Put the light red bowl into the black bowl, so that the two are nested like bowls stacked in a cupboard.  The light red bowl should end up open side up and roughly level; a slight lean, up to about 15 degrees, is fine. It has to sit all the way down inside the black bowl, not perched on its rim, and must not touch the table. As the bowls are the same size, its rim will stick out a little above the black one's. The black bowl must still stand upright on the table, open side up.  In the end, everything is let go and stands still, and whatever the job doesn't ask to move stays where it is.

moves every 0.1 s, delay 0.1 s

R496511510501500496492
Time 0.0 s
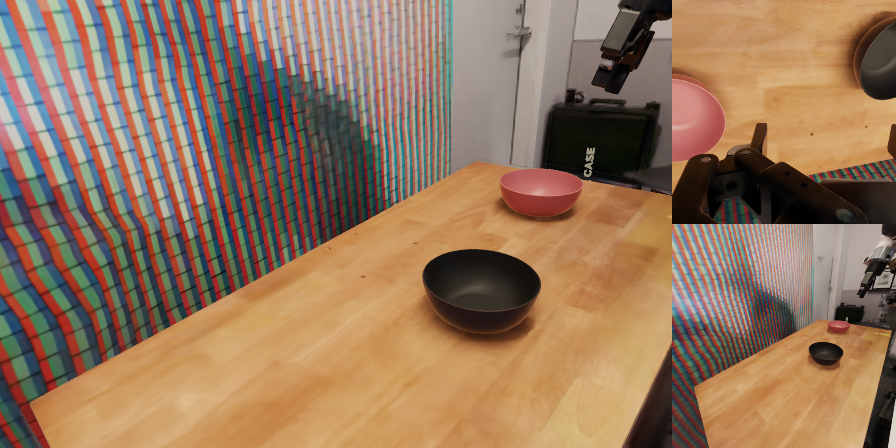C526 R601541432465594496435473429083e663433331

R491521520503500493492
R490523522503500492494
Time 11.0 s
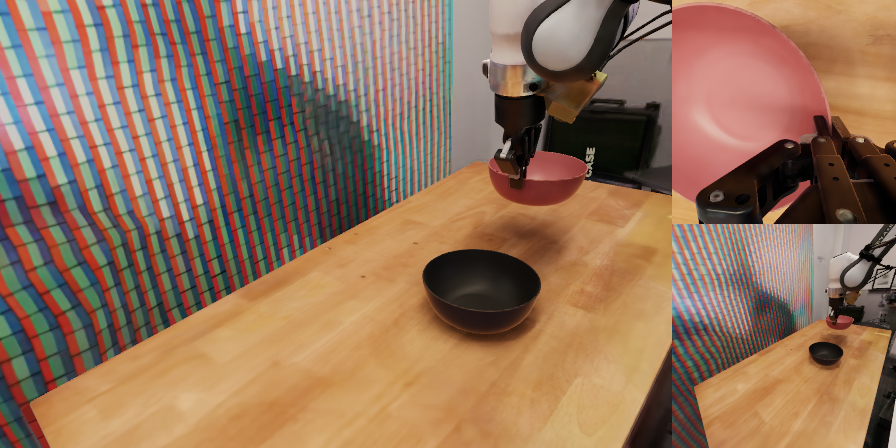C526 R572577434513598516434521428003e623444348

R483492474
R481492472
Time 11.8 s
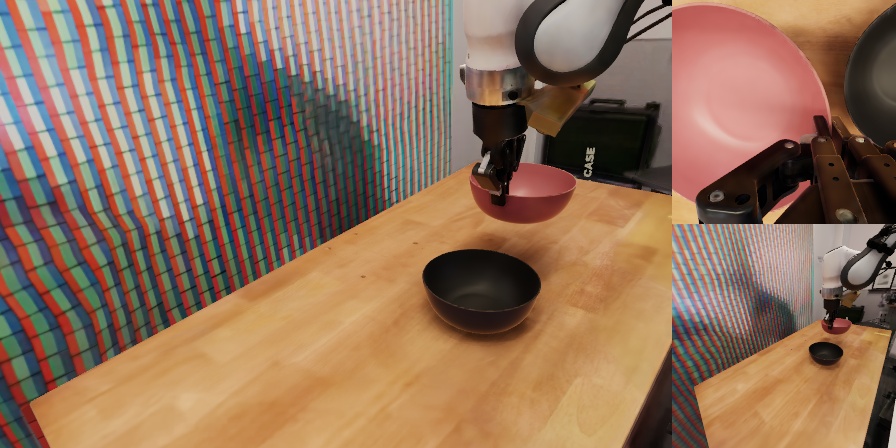C526 R557575414513598516434521428003e622442341

R481494475
R479494474
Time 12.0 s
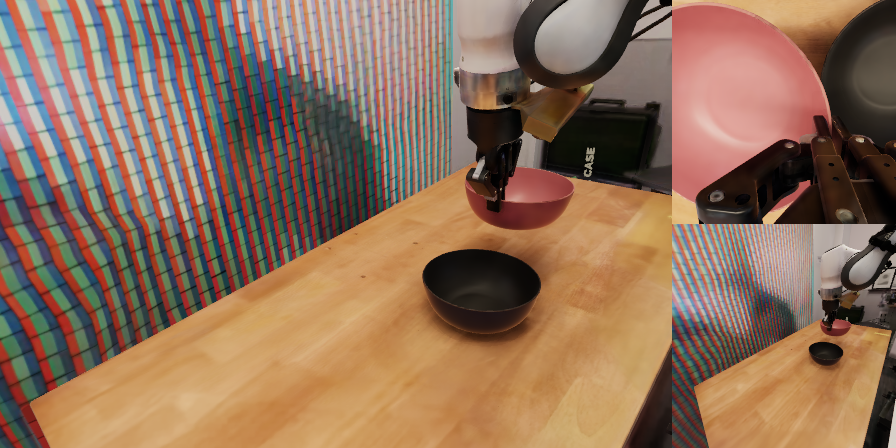C526 R554575409513598516434520428003e622442340

R477495474
R473495471
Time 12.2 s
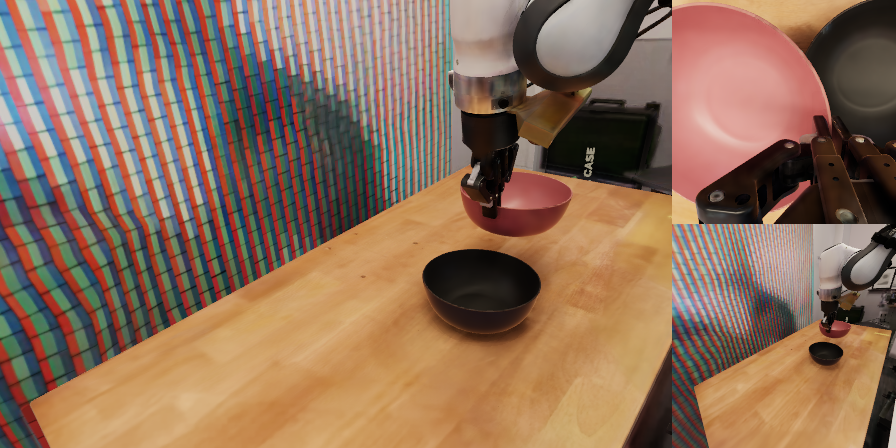C526 R551576404513598515434520428003e621442339

R477495478
R475496477
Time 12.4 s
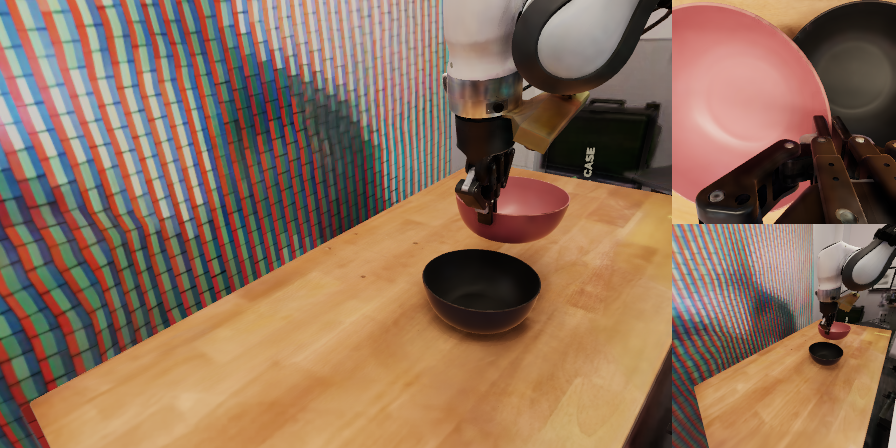C526 R549576400513598515434520428003e621442338

R474499477
R472500476
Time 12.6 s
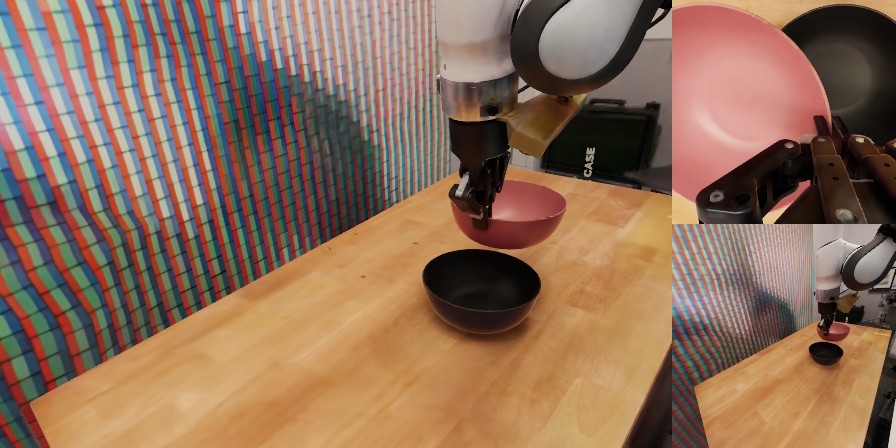C526 R545575395512598515434520428003e620442337

R475502479501500497497
R476503483501500497497
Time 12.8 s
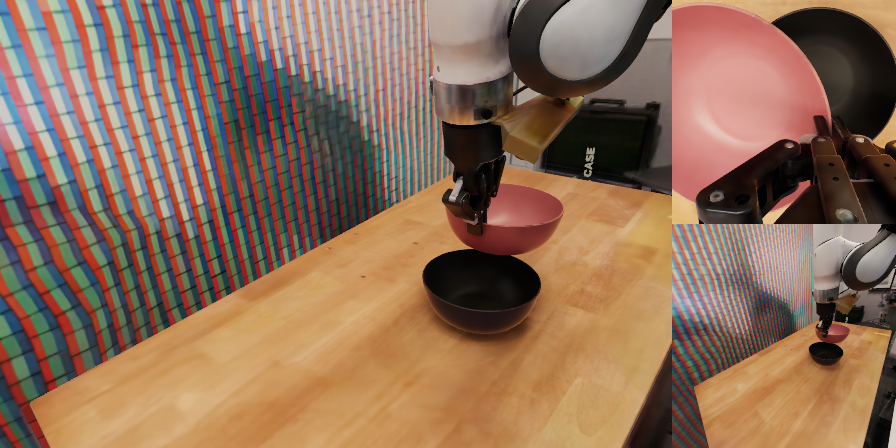C526 R541575390512598516434520428003e620442336

R479504487501500497497
R481504489500501497497
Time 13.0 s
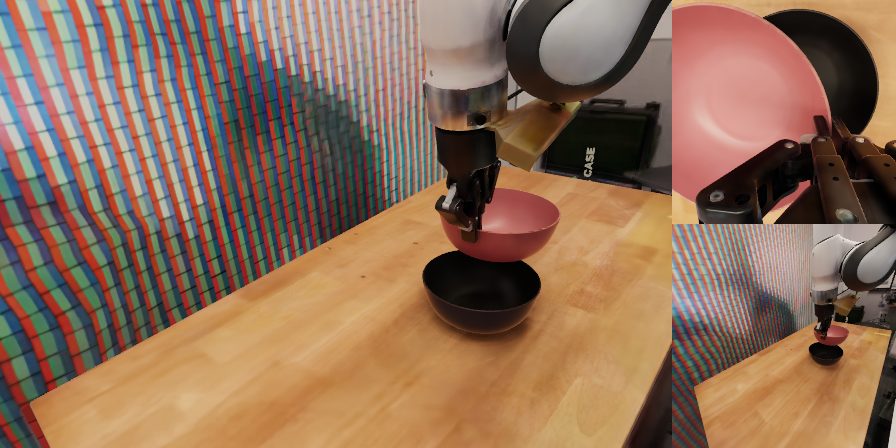C526 R539575387512598516434520427003e619443335

R483504491500501497497
R485504493500501497497
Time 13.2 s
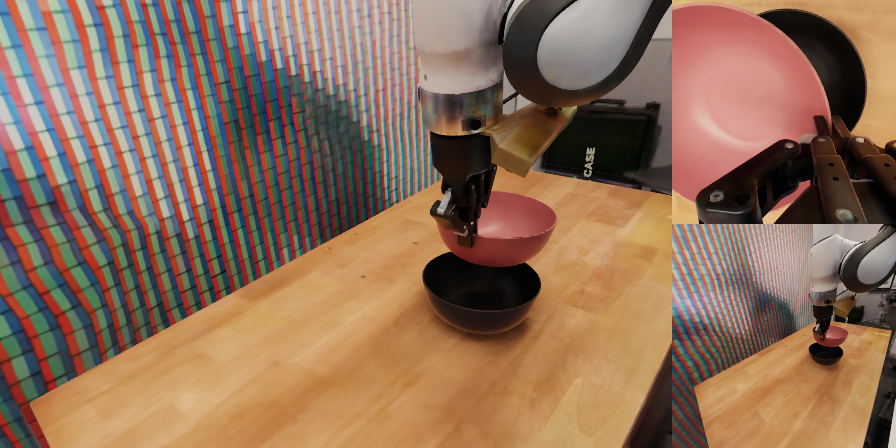C526 R537576385512598516434520427003e618443334

R486503494
R486503494
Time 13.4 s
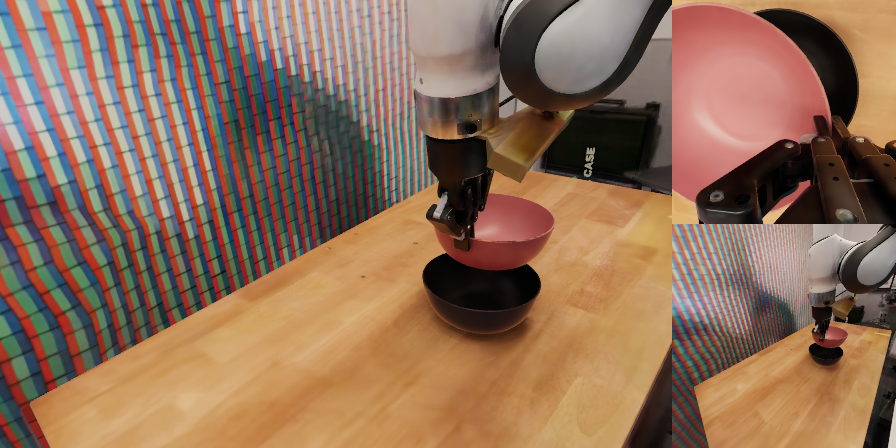C526 R535576383512598516434521428003e617444334

R487503494
R487503493
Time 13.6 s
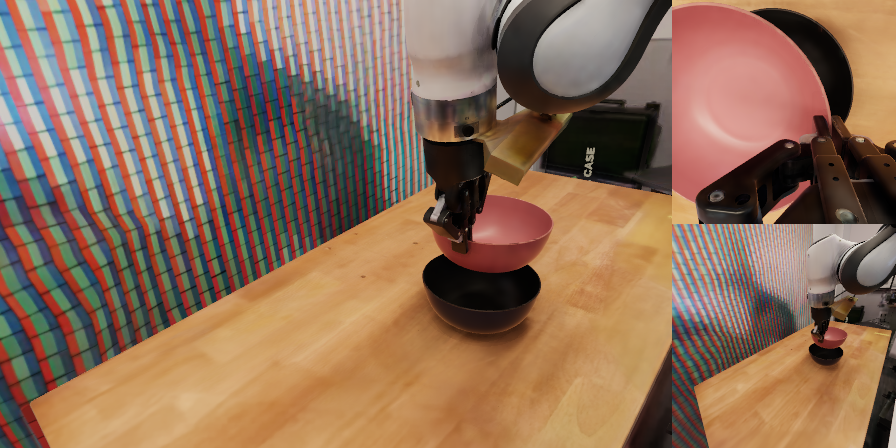C526 R534576382513598517434521428003e616444333

R488503494
R490502496
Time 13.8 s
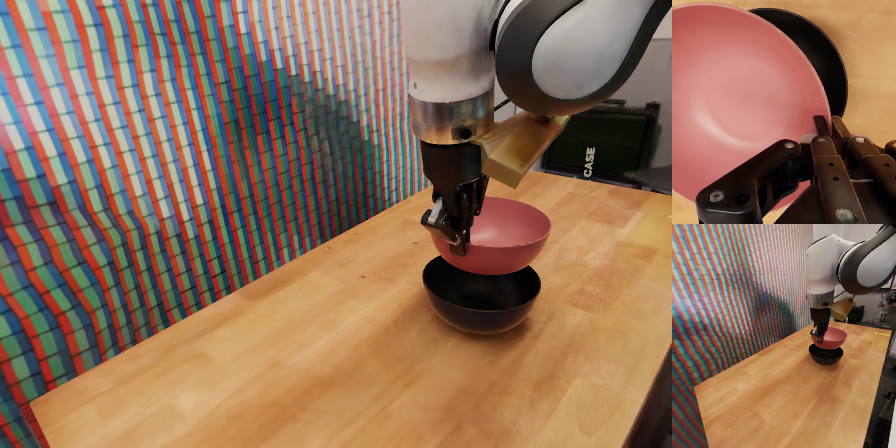C526 R534577381513598517434521428003e616444333

R491502499
R493501500
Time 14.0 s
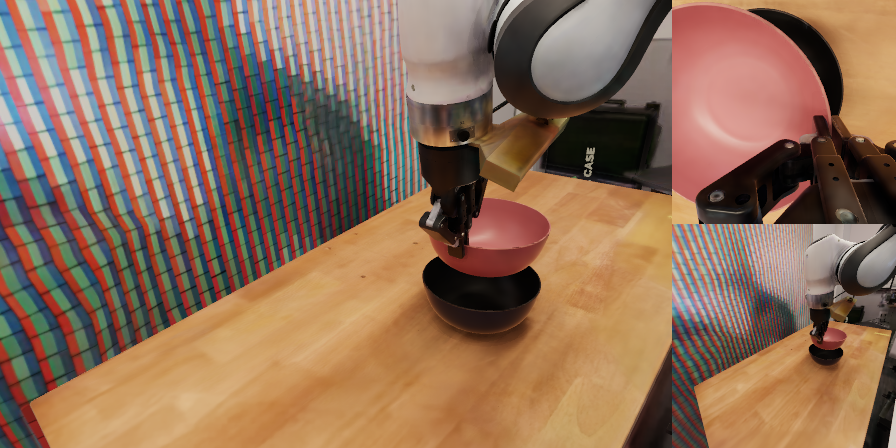C526 R533577381513598517434521428003e615445333

R493501501
R493501500
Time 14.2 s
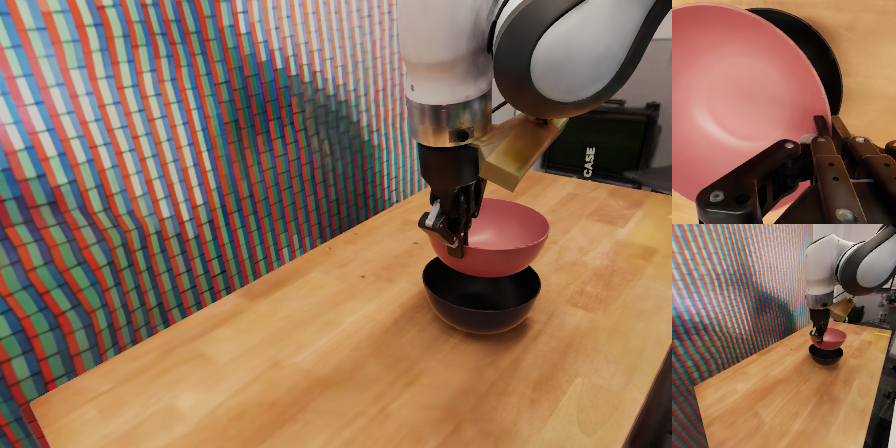C526 R533577381513598517434521428003e615445333

R493501500
R495502501
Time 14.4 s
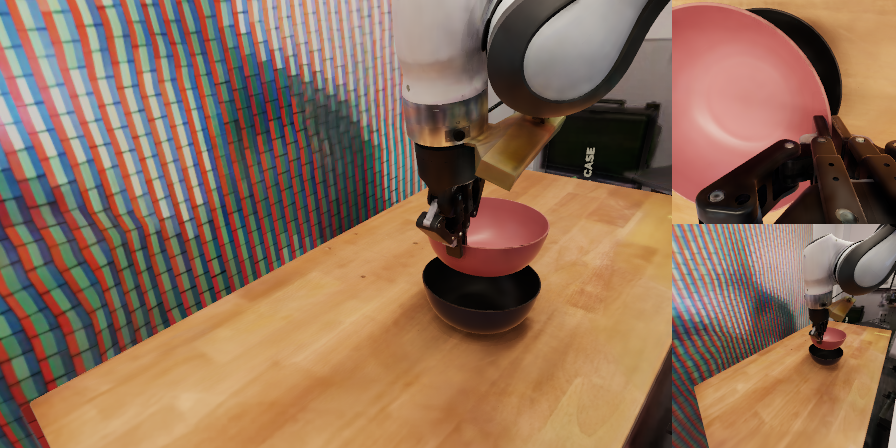C526 R532577380514598517434522428003e614445333

R497502501
R500501502
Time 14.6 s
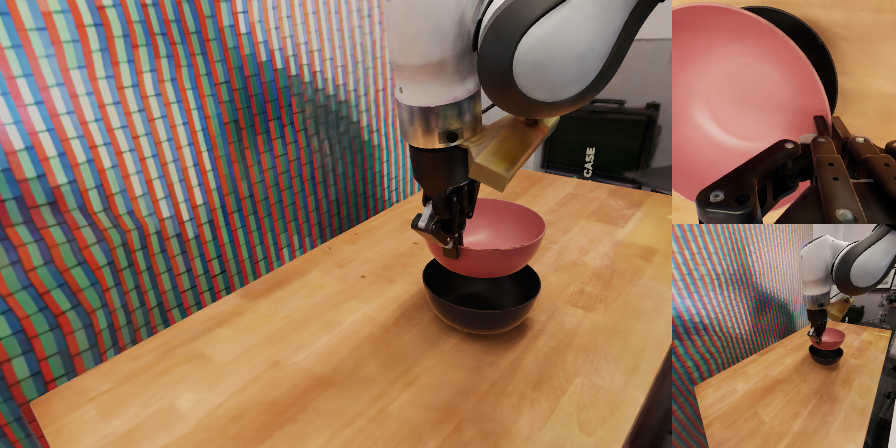C526 R531577380515598516434522428003e613446333

R501500502
R502499501
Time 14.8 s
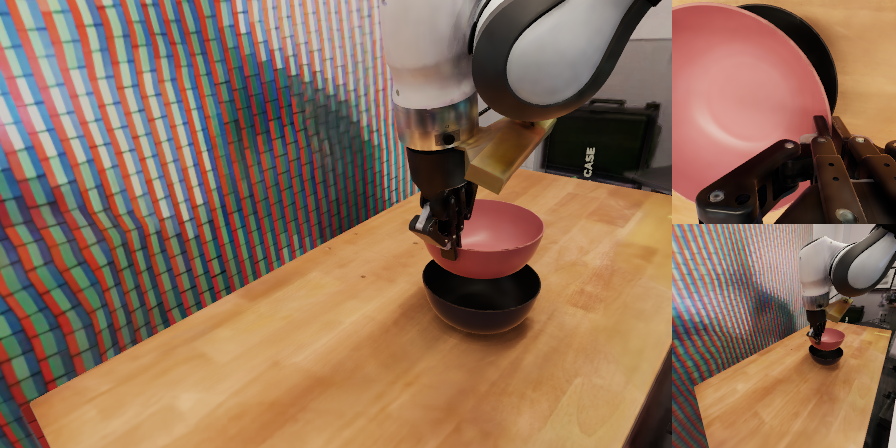C526 R531578381515597516434522428003e612446333

R502498500
R501498499
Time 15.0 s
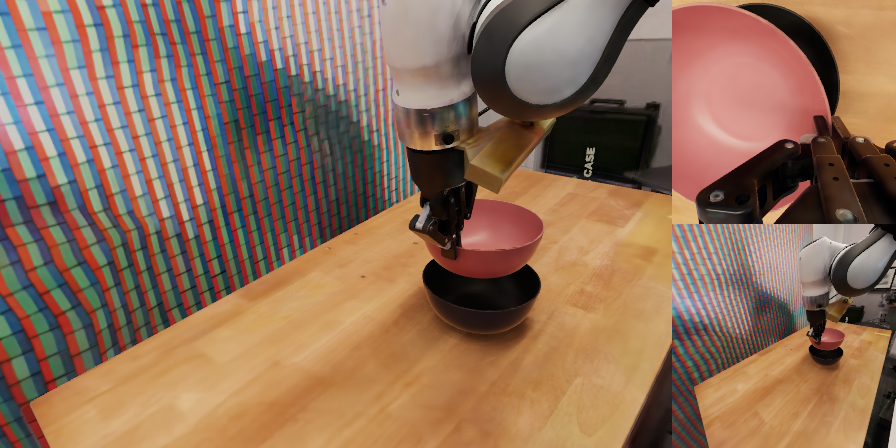C526 R531578381515597516434522428003e612446333

R501498498
R501498498
R501498499
R501498499
R502498500
R502498500
R502499500
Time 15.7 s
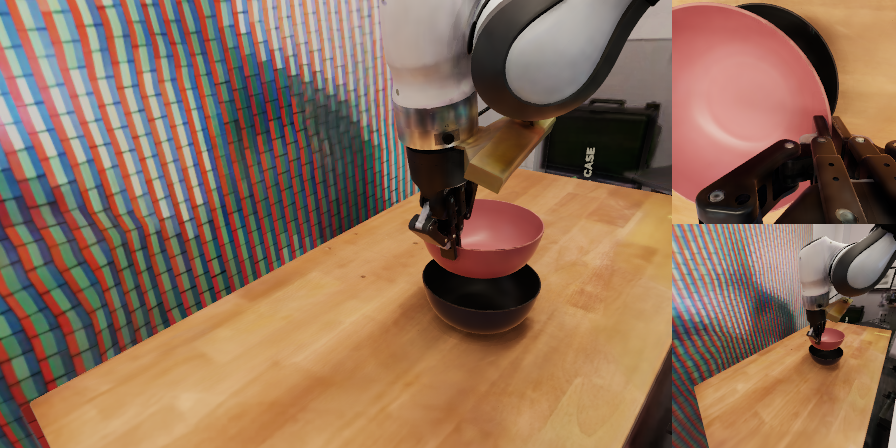C526 R531577381515598516434522428003e612446333

R502500500
R503501500
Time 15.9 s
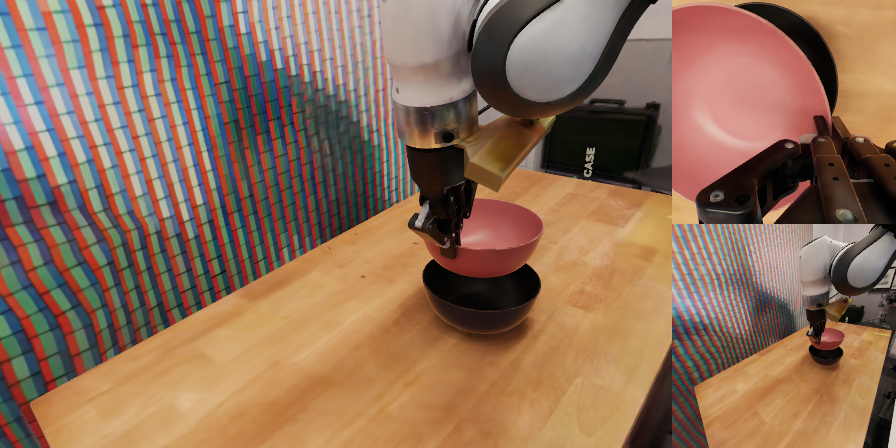C526 R530577381515598516434522428003e613446333

R503501500
R502501500
R502500500
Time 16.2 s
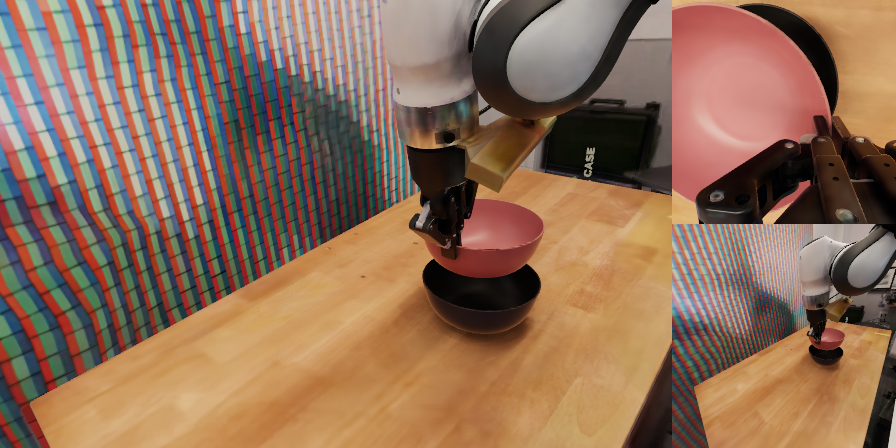C526 R531577381515598516434522428003e613446333

hold
hold
